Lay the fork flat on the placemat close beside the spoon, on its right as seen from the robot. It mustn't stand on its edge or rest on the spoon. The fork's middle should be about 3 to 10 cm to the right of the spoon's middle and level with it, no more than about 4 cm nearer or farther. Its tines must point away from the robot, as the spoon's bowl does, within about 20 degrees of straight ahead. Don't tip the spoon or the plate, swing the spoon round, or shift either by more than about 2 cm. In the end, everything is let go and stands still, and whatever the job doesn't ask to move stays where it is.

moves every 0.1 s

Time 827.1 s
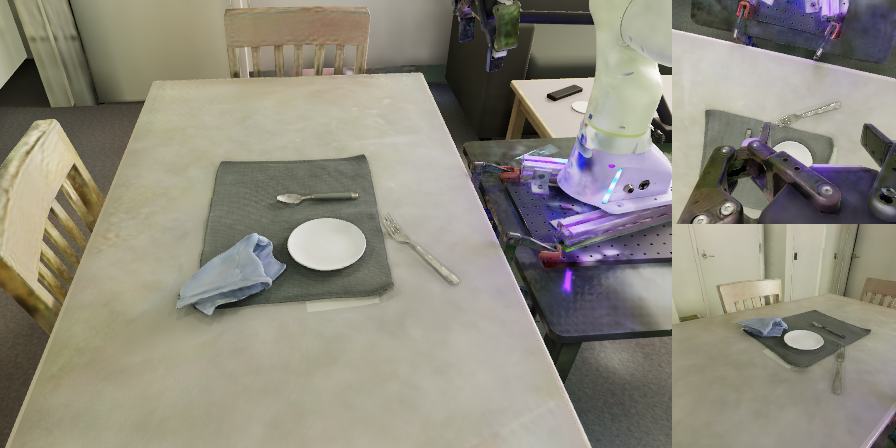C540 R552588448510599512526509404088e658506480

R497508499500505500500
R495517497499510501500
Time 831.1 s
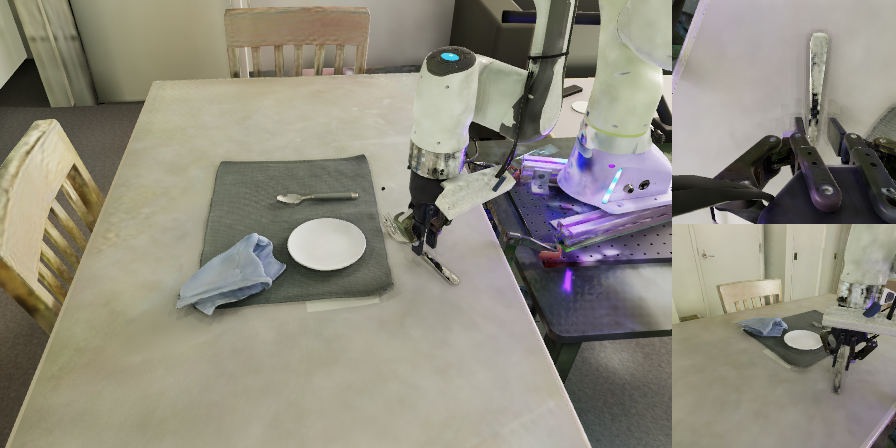C540 R538671436500600500418500443030e587510470

R500512499
R500511499
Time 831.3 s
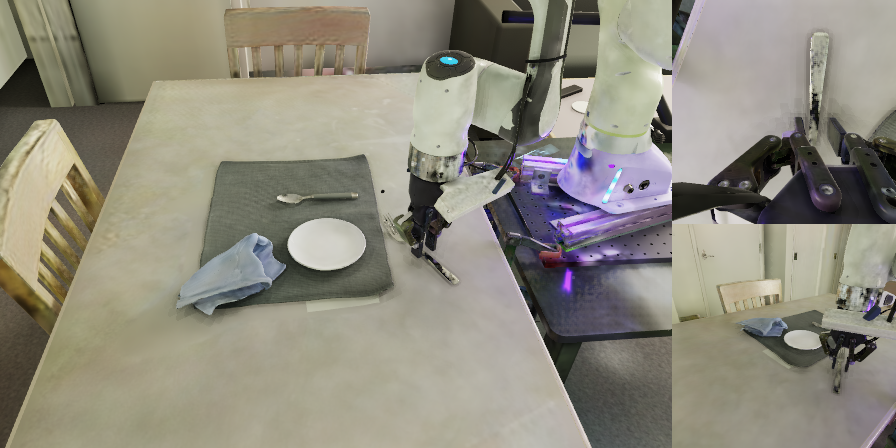C540 R538672436500600500417500444030e586511470

R500508499
R500506499
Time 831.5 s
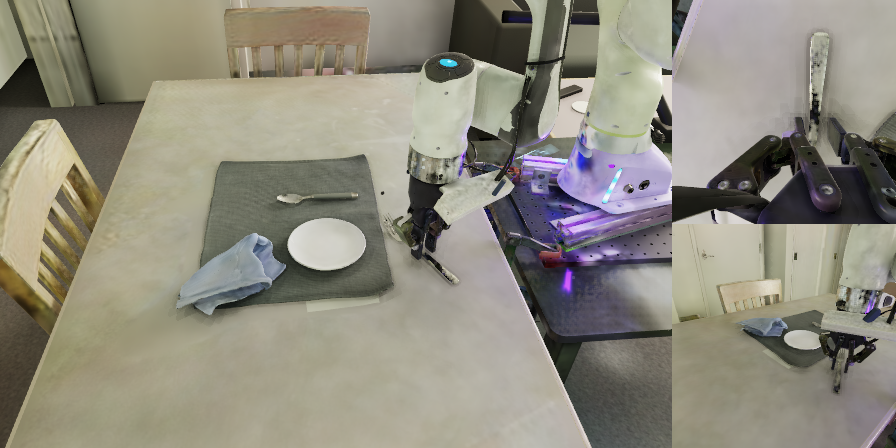C540 R538672436500600500417500444030e585511470

R500505500
R501504500
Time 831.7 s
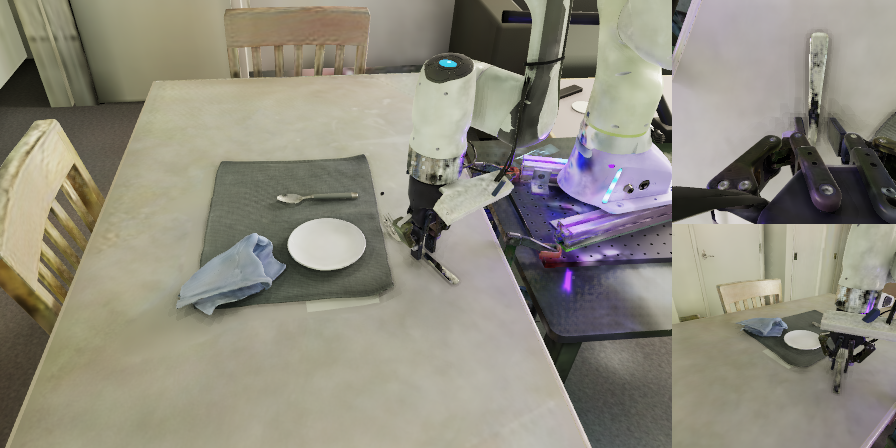C540 R538673436500600500417500444030e585511470

R501504500
R501504500
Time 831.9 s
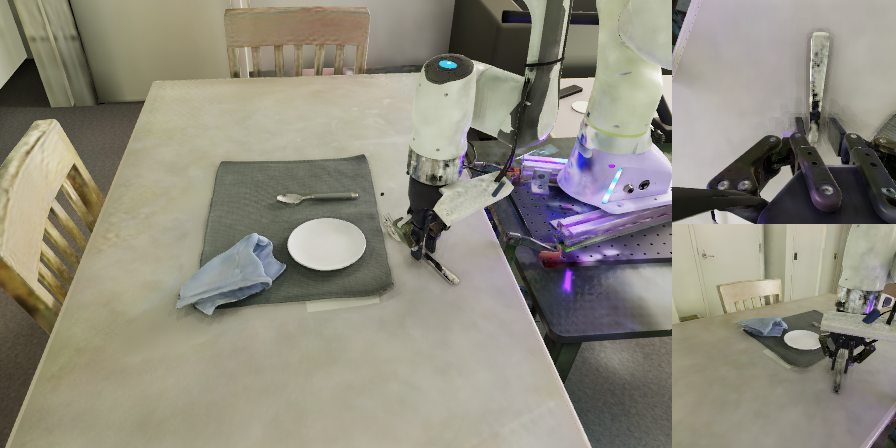C540 R538673436500600500417501444030e585511469

R501503500
hold
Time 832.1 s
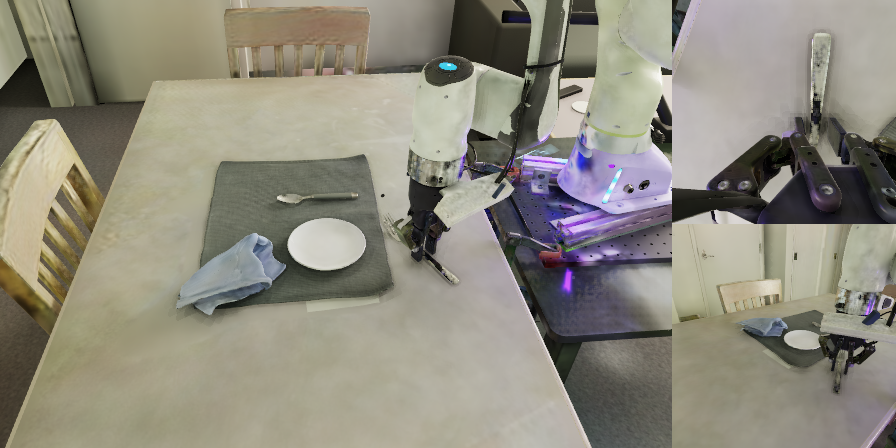C540 R538674436501600500418501443030e585512469

hold
hold
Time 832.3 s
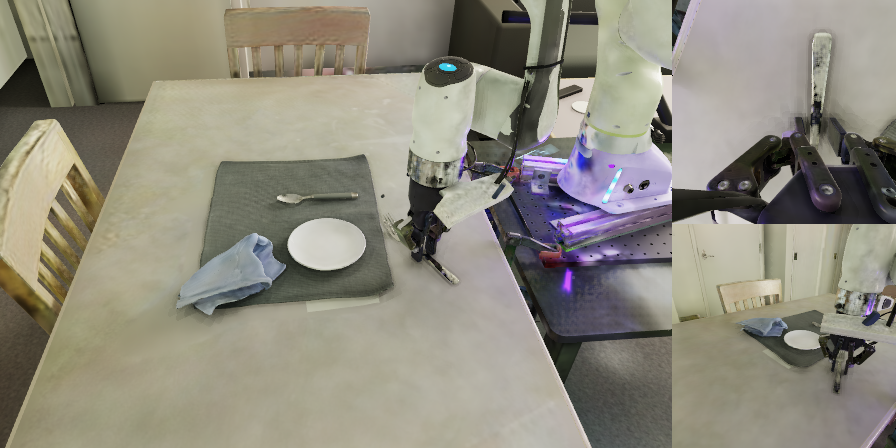C540 R538674436501600500418501443030e584512469

hold
hold
R500499500500500501470
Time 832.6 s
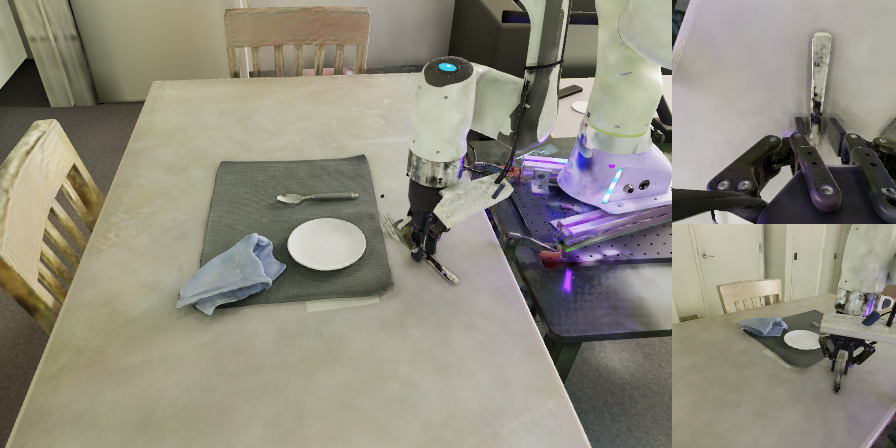C540 R538674436501600500418501443028e584512469

R500499500500500501470
R500500500500500500473
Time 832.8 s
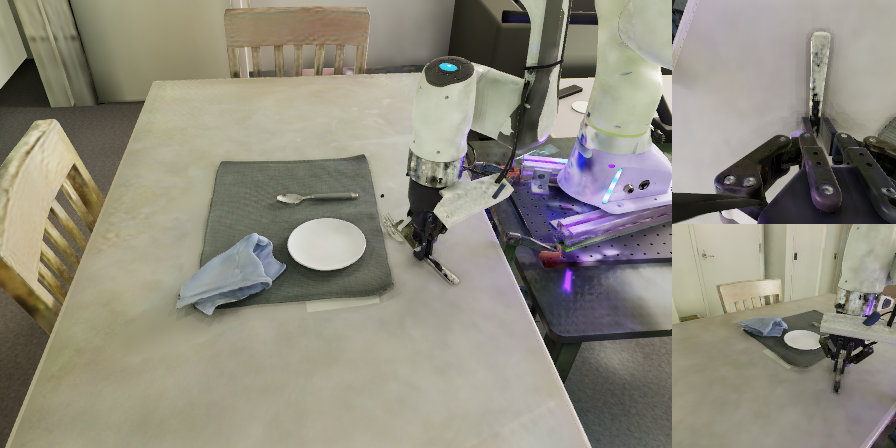C540 R538674436500600500418500443013e584512469

R501500500500500500484
R501500500500500500490
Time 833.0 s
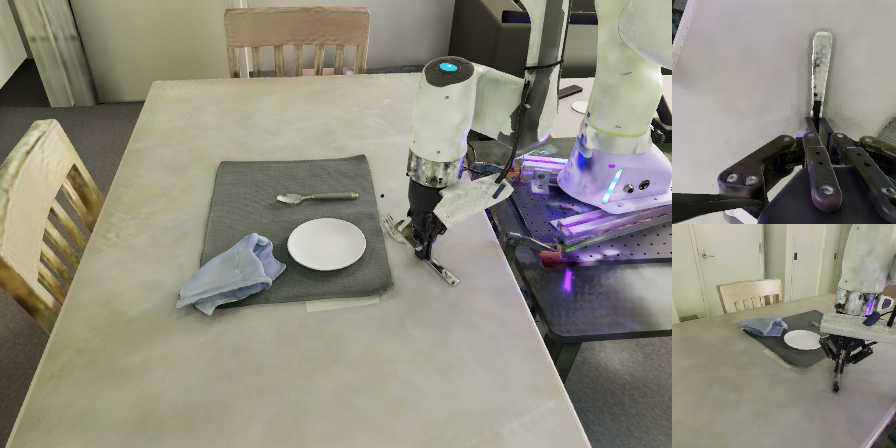C540 R538674436500600500418500443010e584512469

R501500500500500500490
R501500500500500500490
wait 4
R501493501
R501487501
R500477501
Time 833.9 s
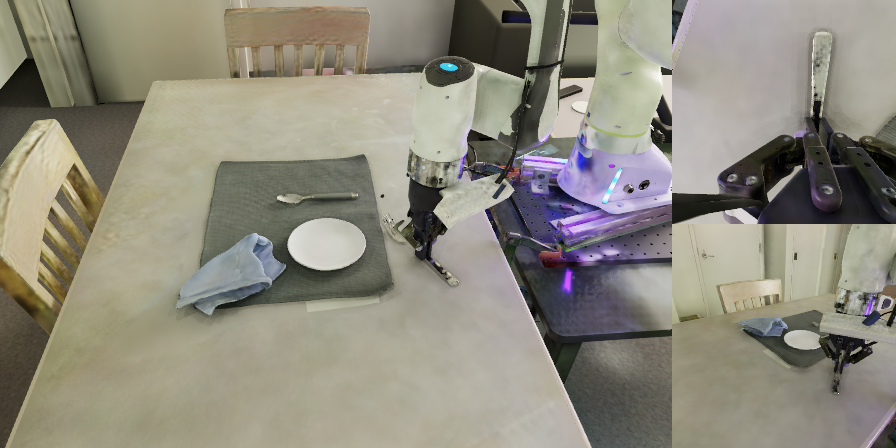C540 R538673435500600500417500444010e585511469

R500467503
R499461510
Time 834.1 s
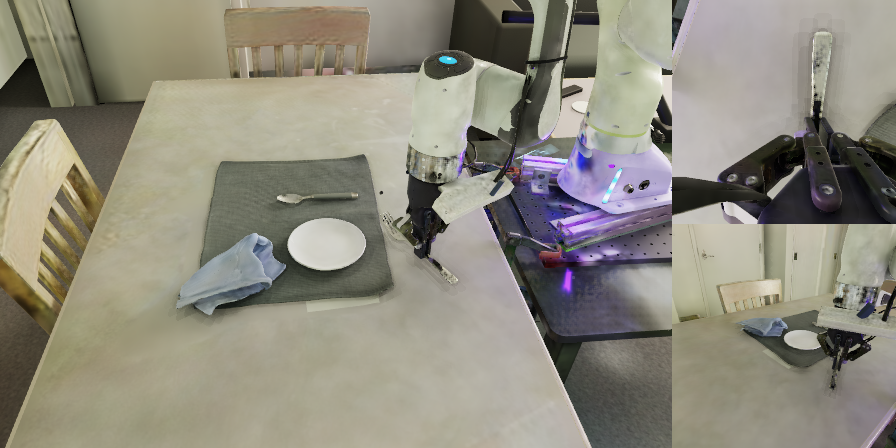C540 R537670434500600498417499445010e588510470

R499459516
R499465519502498500490
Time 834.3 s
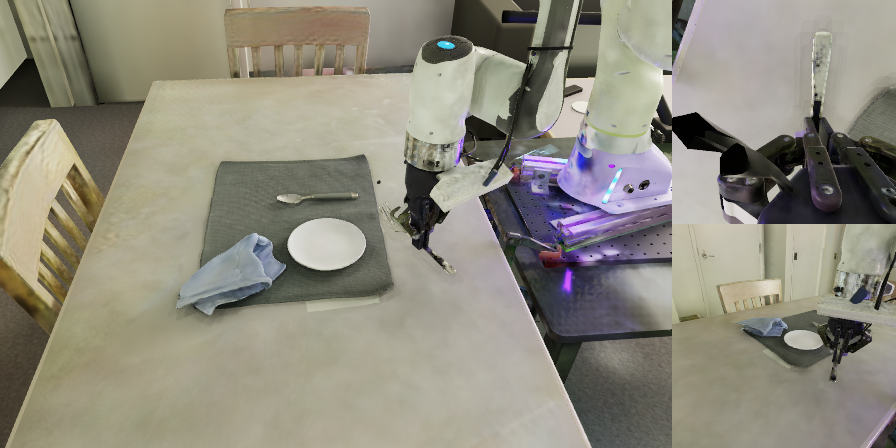C540 R535665435499600498416499445010e593507470

R500471519502498499490
R502481516502498499490
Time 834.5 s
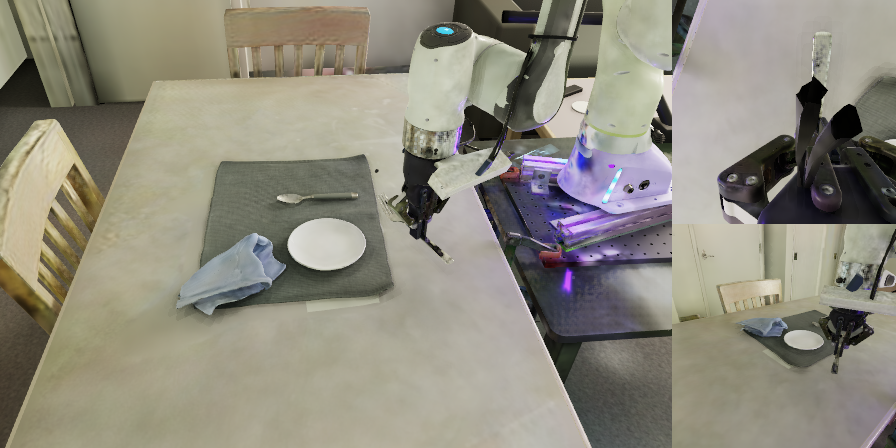C540 R534661436499600499416498445010e597505470

R504488512502498499490
R506493509502498499490
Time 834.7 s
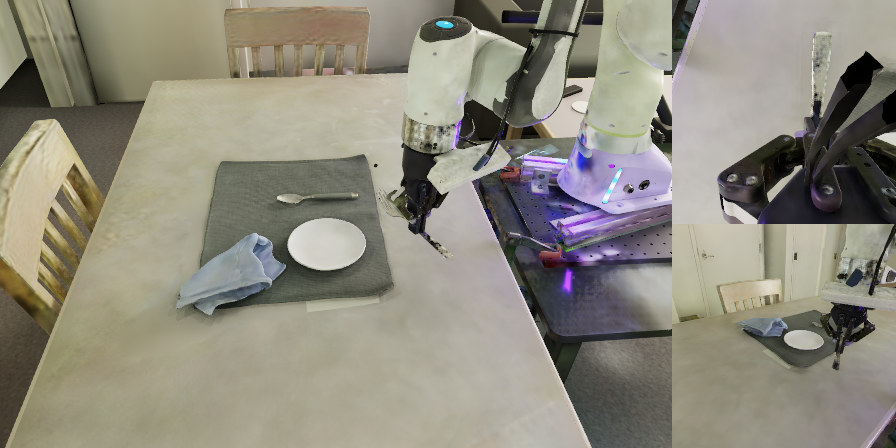C540 R534660437499600499416498445010e599505470

R507496507501498498490
R506496506501498498490
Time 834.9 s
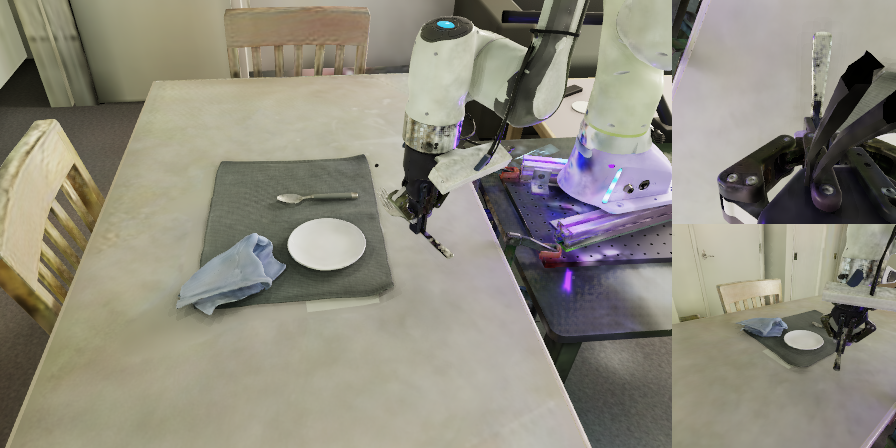C540 R535660438499600499417499445010e599505470

R505496506501498498490
R503495505
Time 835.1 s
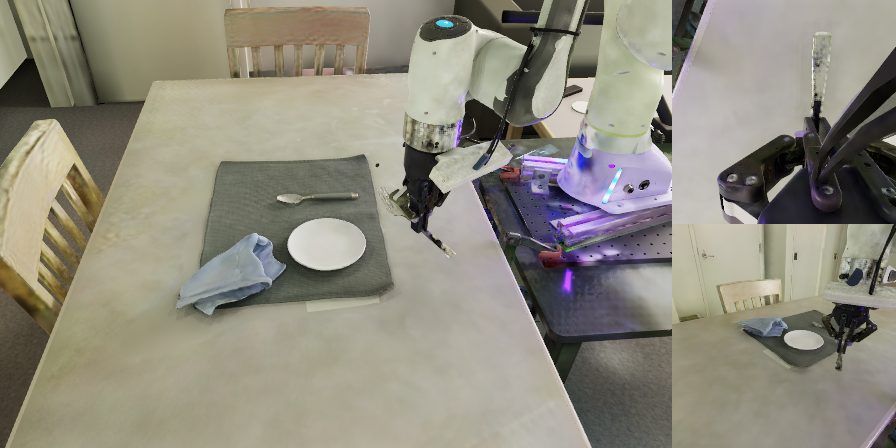C540 R535659438500600499417500444010e600504470

R502496504
R501497502
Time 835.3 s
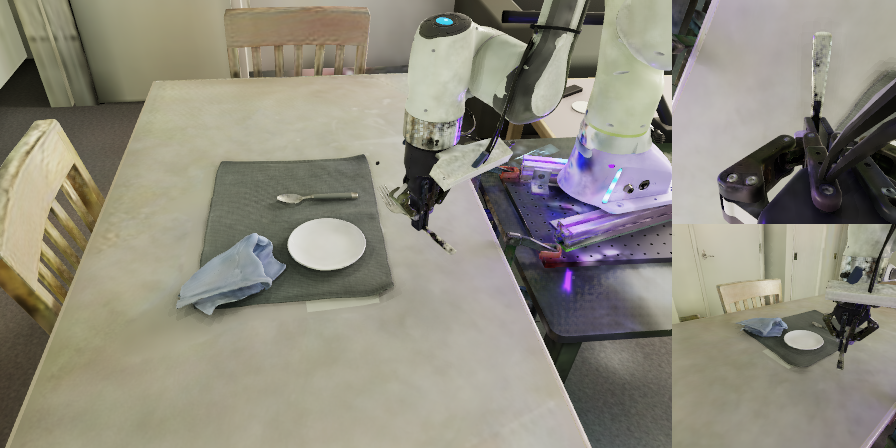C540 R536659439500600500417500444010e601504470

hold
hold
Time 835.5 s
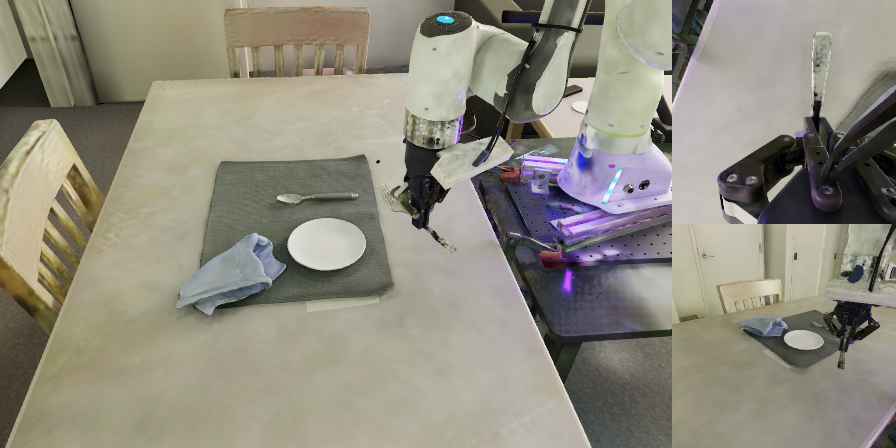C540 R536658439500600500418500443010e601504470

hold
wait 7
R493501508500495500490
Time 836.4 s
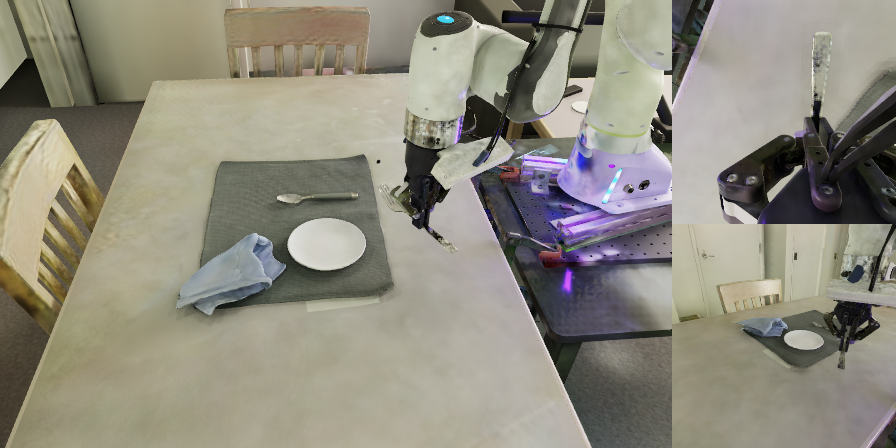C540 R536658439500600500418500443010e601504470

R486501516500490500490
R475501529500482500490
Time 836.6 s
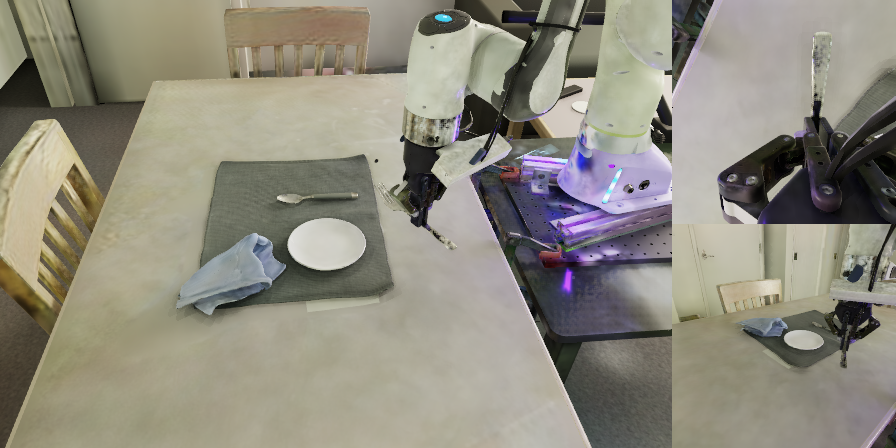C540 R535658442500600500421500438010e601504471

R466500539500477500490
R456500549500470500490
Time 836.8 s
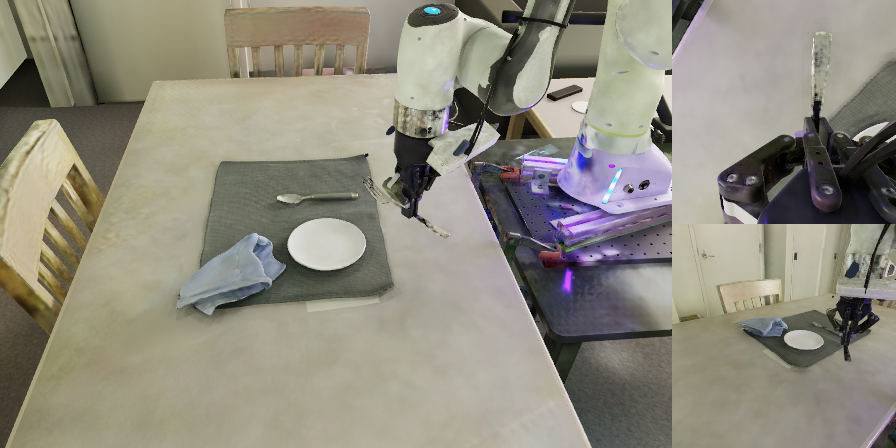C540 R530657448500600500429500429010e600504473

R450502556500465499490
R445503560500461499490
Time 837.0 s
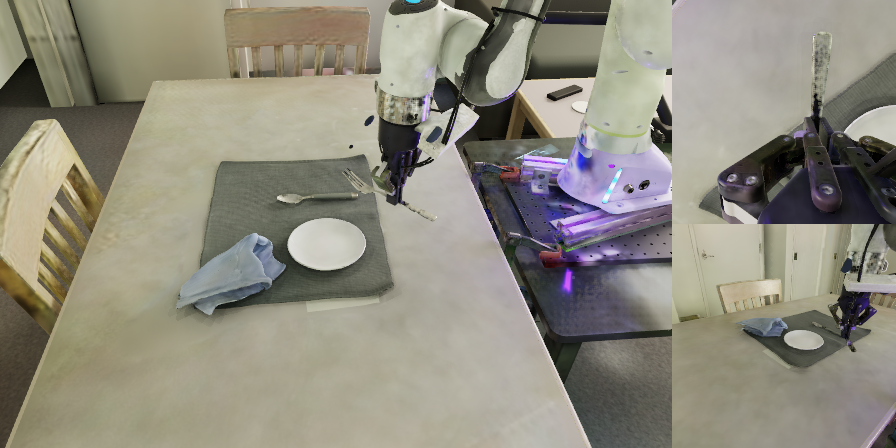C540 R524657457499600500443500418010e598505476

R443504562500459499490
R442506562500459499490
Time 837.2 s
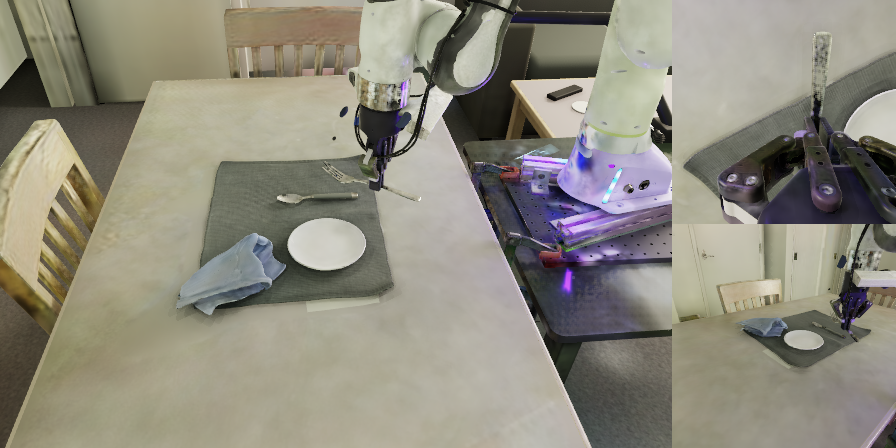C540 R516656467499600500461500408010e595506480

R442508562500458499490
R445513557500461499490
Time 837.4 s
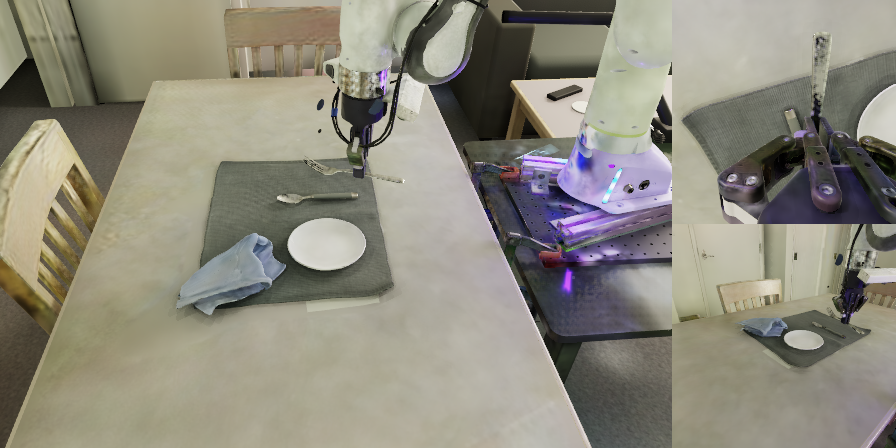C540 R509656476499600500481500402010e591508484

R449518552500464499490
R457524541500473499490
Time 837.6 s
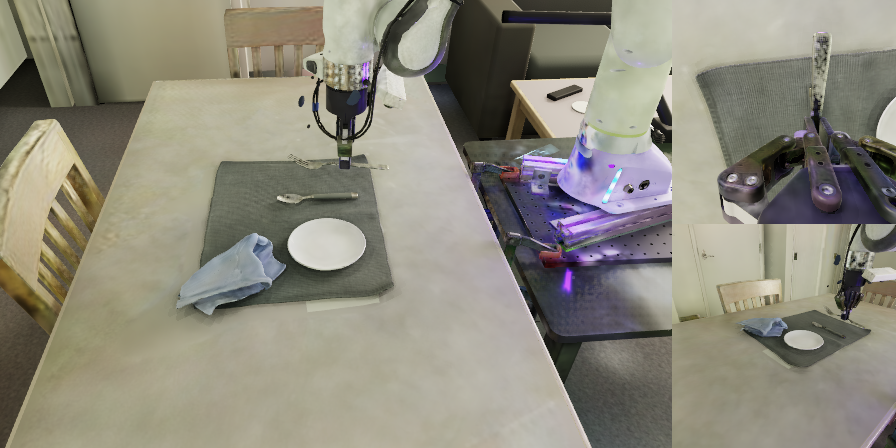C540 R502657485499600500498500400010e587511489

R464529533500481499490
R472531523500489499490
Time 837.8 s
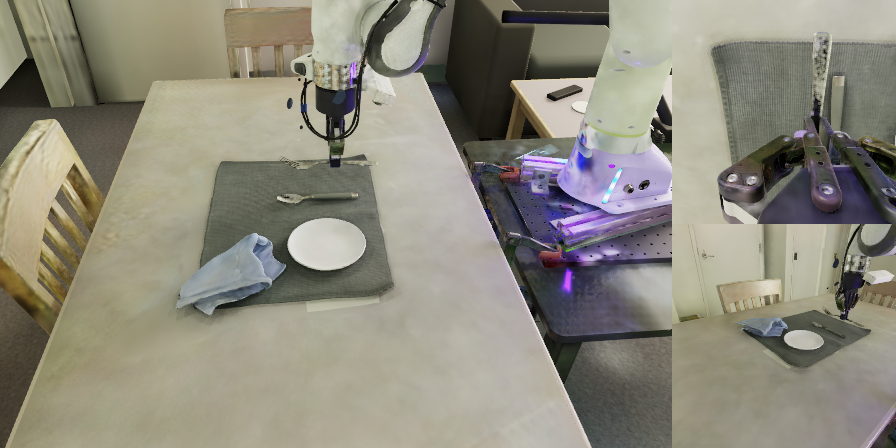C540 R498661490500600499506499400010e583514493

R478531517501494499490
R483528512501496499490
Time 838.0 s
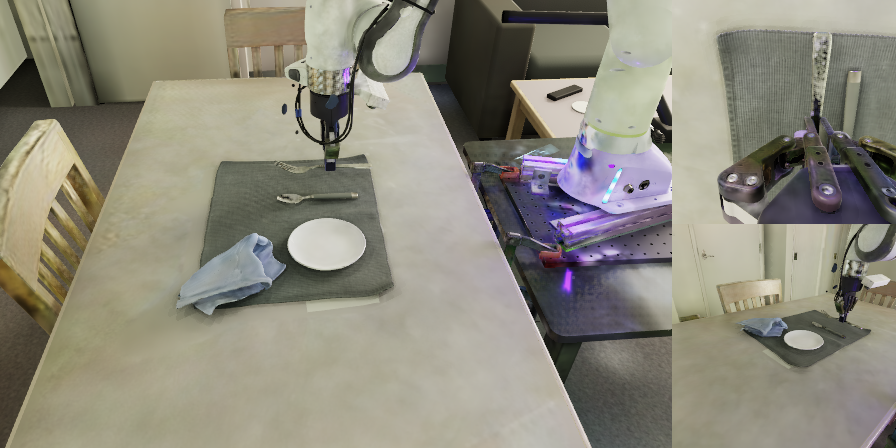C540 R496664492500600499509499400010e579517495

R486525509
R488522507
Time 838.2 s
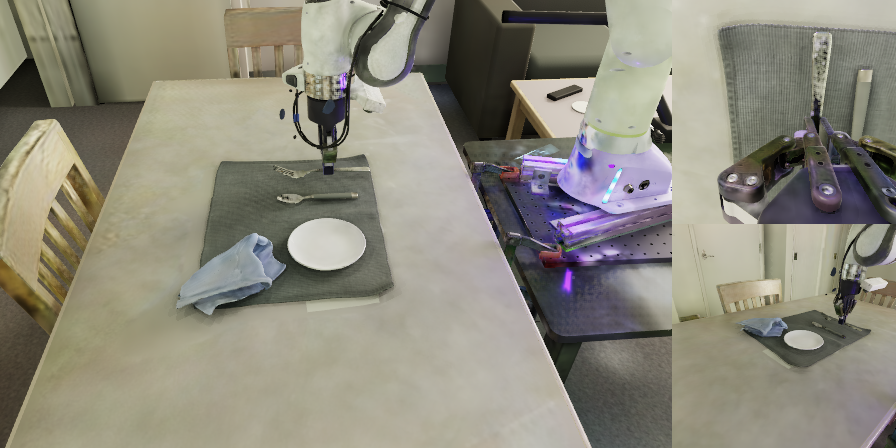C540 R495667493501600498509498400010e577519497

R489519505
R490517504
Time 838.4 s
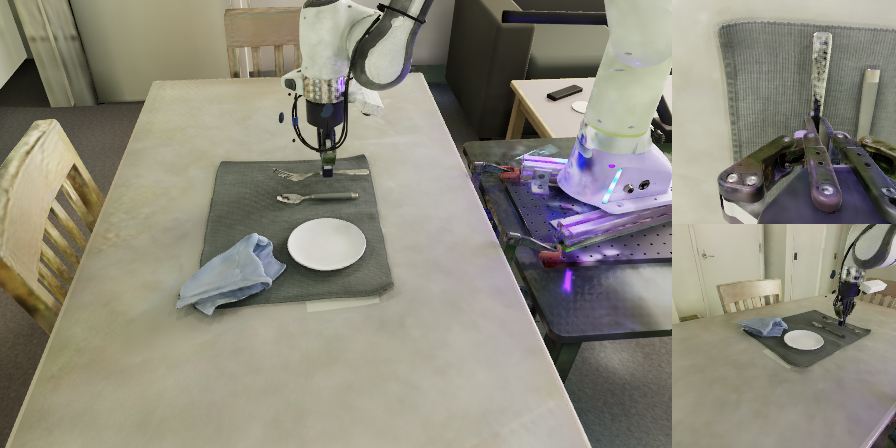C540 R495669493502600498510498400010e576521497

R490515503502499502490
R490513503502499502490
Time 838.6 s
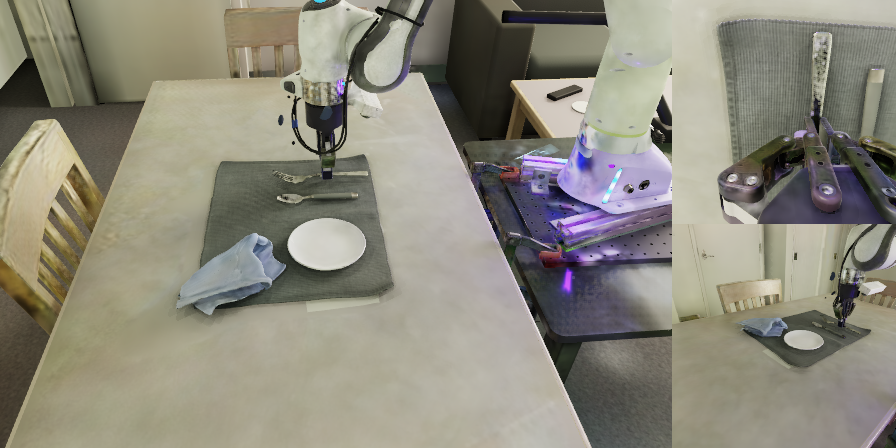C540 R495670494502600498510498401010e575522498

R491512503502499502490
R491510502502499502490
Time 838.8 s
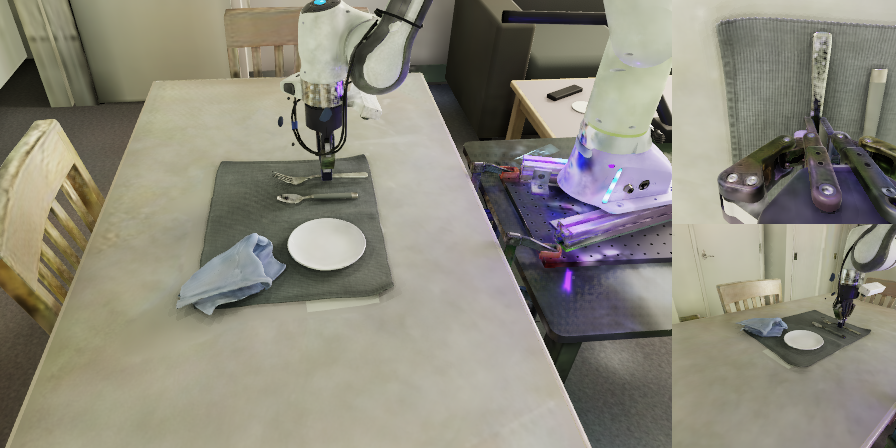C540 R495671494502600498510498401010e574522498

R491509502502499502490
R492507502502499502490
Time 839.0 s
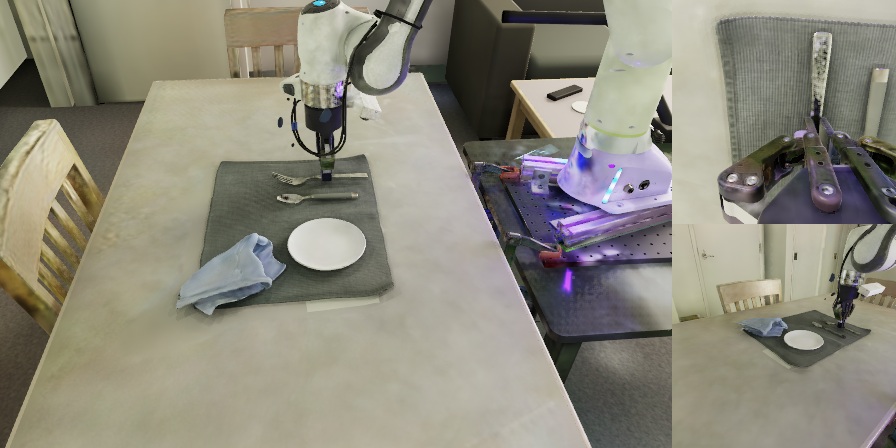C540 R494672494502600498510498401010e574522498

R492507502502499502490
R492507502502499502490
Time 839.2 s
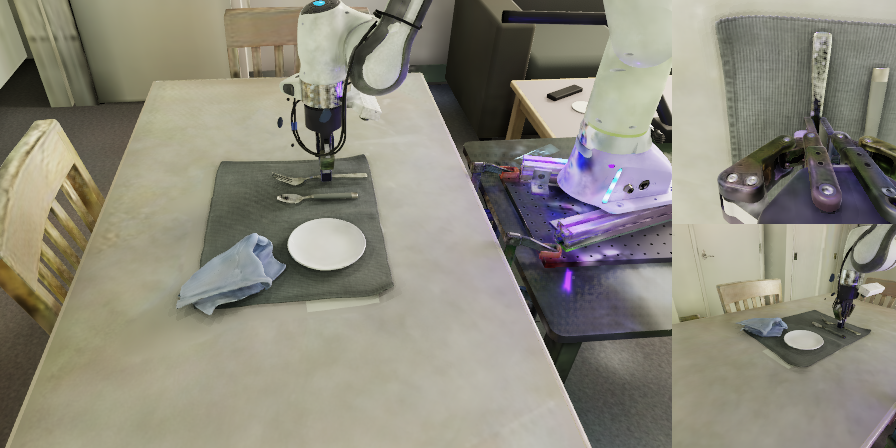C540 R494672494502600498510498401010e574523498

R492507502502499502490
R494506501
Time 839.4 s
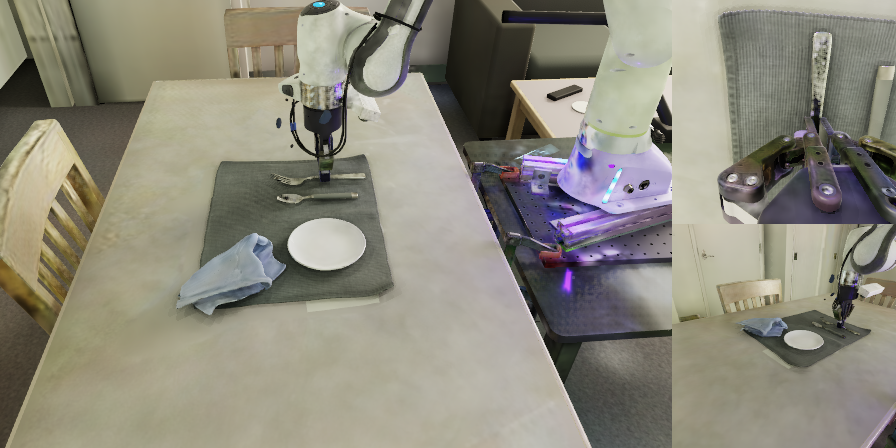C540 R493672494501600499511499401010e573523498

R496505500
R498502500
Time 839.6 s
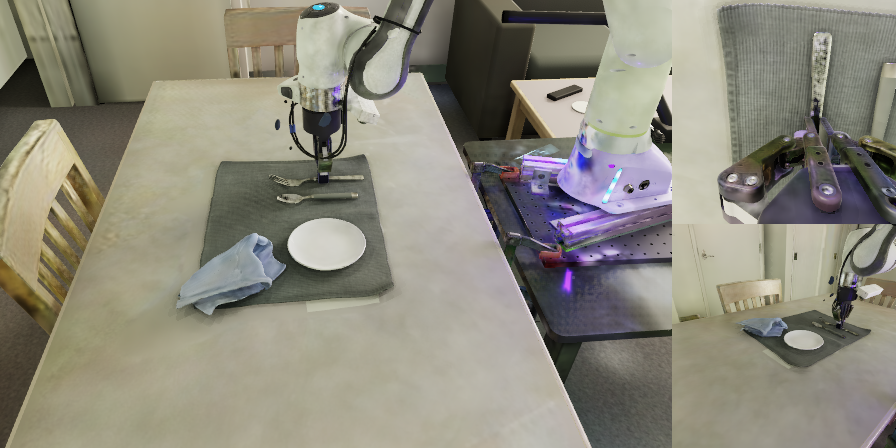C540 R493673494501600499512499401010e572524498

hold
hold
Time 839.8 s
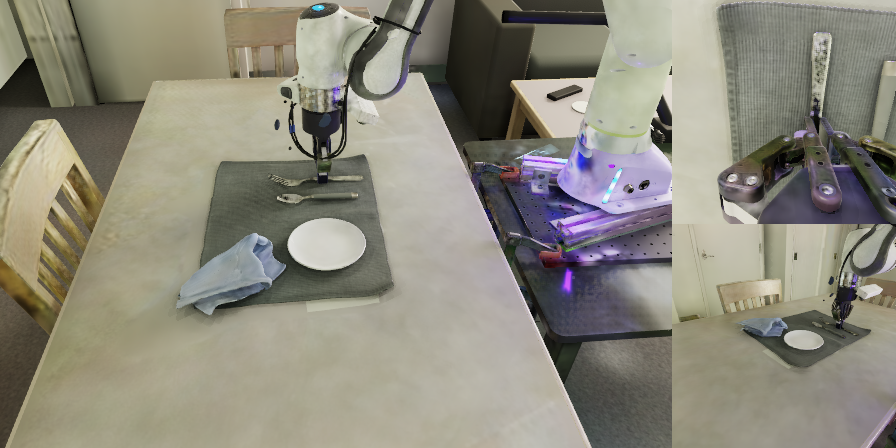C540 R492673494500600500511500401010e572524498

hold
hold
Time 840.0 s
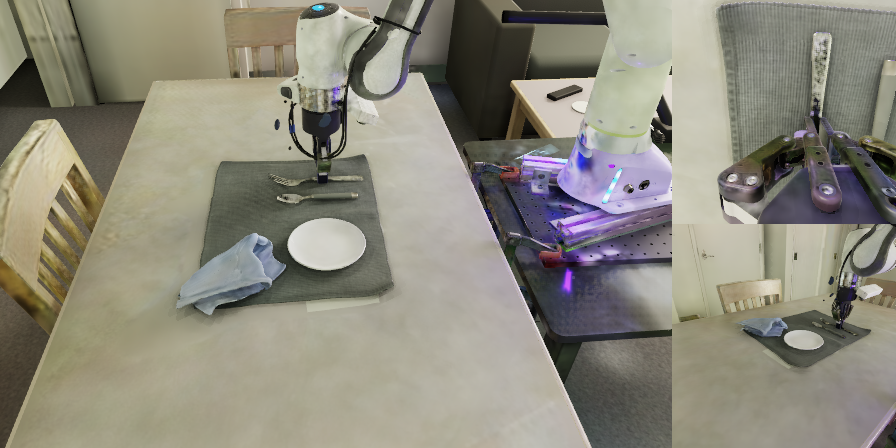C540 R492673494500600500511500401010e572524498

R501500500500500500522
R501500500500500500522
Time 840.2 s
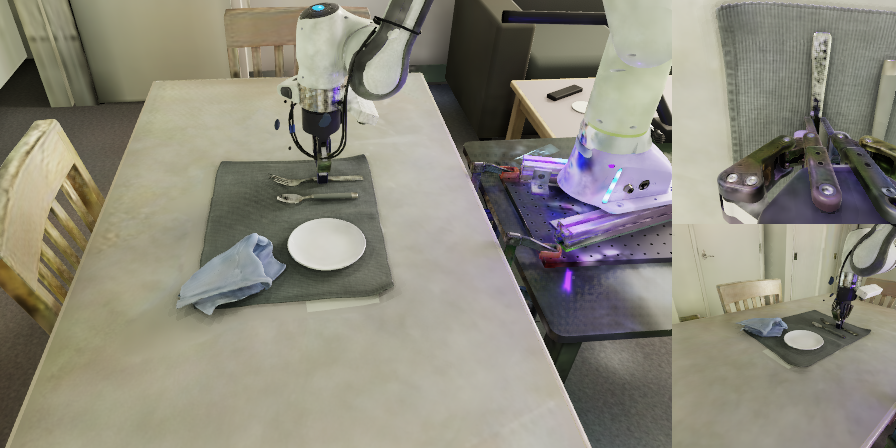C540 R492673494500600500511500401015e572524498

R501500500500500500522
R500500500500500500512
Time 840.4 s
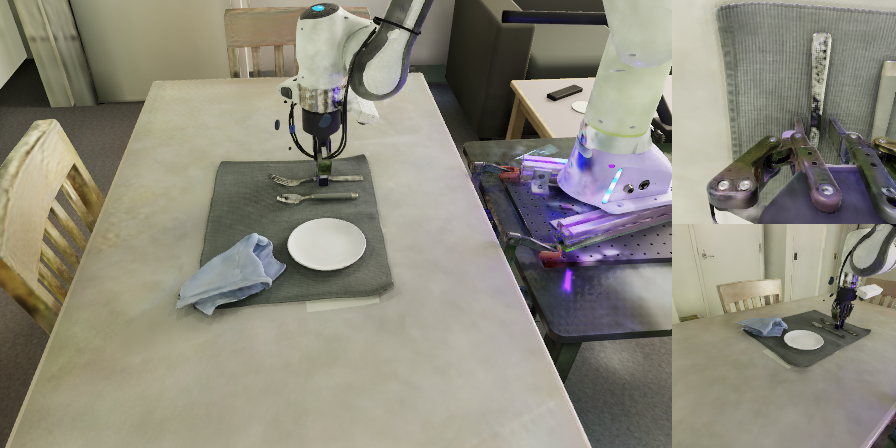C540 R492673494501600500511500401031e572524498

hold
hold
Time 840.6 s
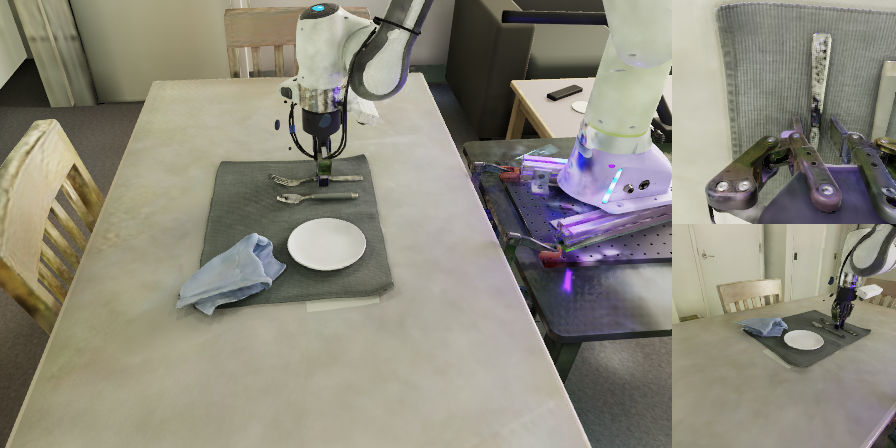C540 R492673494501600500511500401032e572524498

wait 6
R500491500
R500484500
R501470500
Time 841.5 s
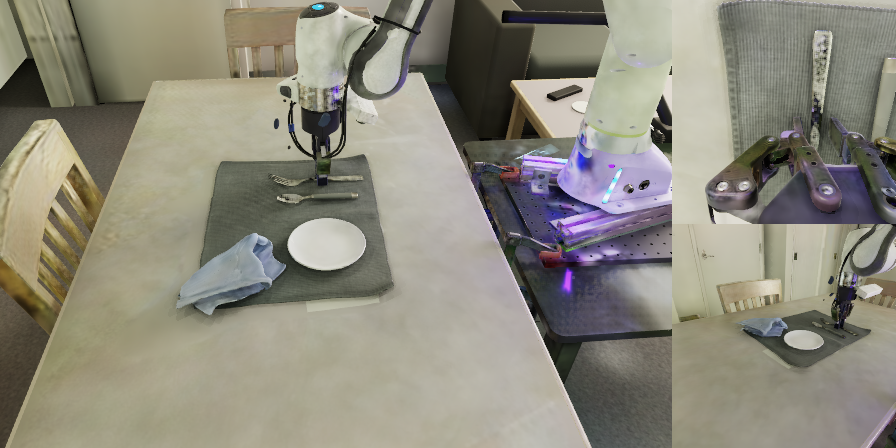C540 R492672495500600500511500401032e573523497

R502458499
R506445499500500499518
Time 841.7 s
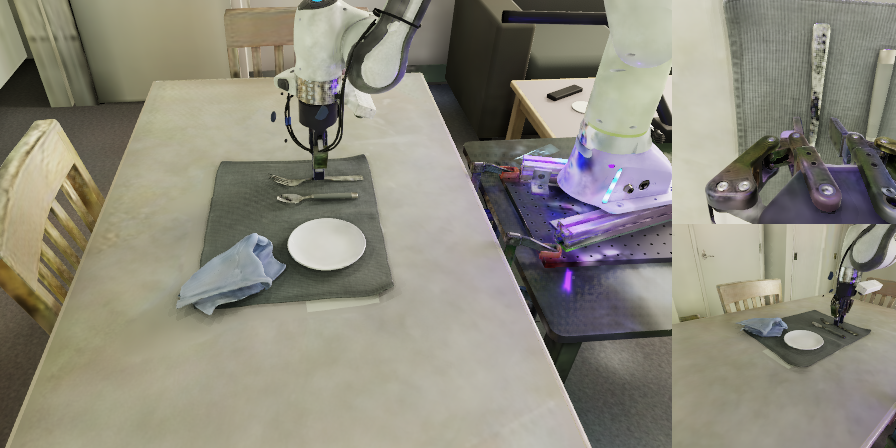C540 R490668495498600501510501401034e575521496

R509436499499500498518
R513437499499499498534
